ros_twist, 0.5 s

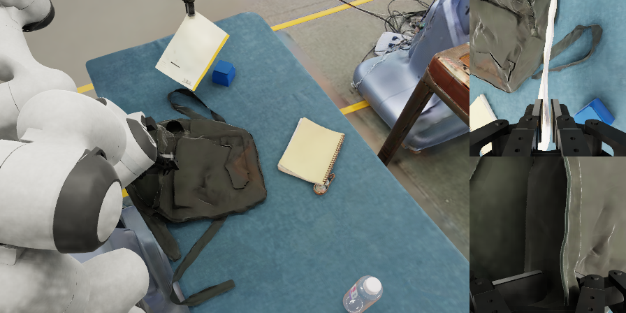R 247 67 110, 31 -3 -95, 89 -34 30, 0. L 511 446 293, -15 -52 -84, 2 85 -53, 8. Camera 172 -516 1048, 25 48 -84, 89 -45 0

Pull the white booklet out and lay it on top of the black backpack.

right_twist: {linear: {x: 0.026, y: -0.012, z: 0.001}, angular: {x: 0.00, y: 0.00, z: 0.00}}
right_gripper: {position: 0.000}
left_twist: {linear: {x: 0.000, y: 0.000, z: 0.000}, angular: {x: 0.00, y: 0.00, z: 0.00}}
left_gripper: {position: 0.000}
